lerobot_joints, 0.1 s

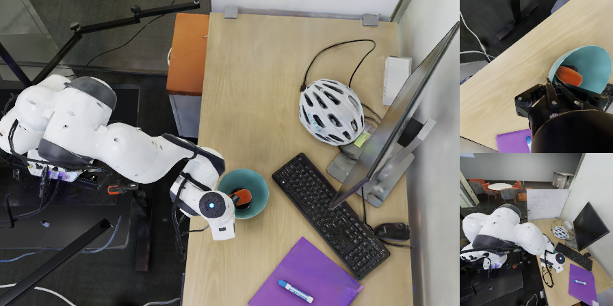R joints -40 31 15 -127 9 158 2, 516 -201 54, 10 17 -98, 62 76 20, 4. Camera 518 -564 1619, 0 34 -94, 100 -1 0
{"j1.pos": -39.7, "j2.pos": 31.1, "j3.pos": 15.0, "j4.pos": -126.6, "j5.pos": 9.1, "j6.pos": 158.3, "j7.pos": 2.5, "grip.pos": 4}

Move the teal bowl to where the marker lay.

{"j1.pos": -40.4, "j2.pos": 33.1, "j3.pos": 15.6, "j4.pos": -124.9, "j5.pos": 9.8, "j6.pos": 159.9, "j7.pos": 1.0, "grip.pos": 0}
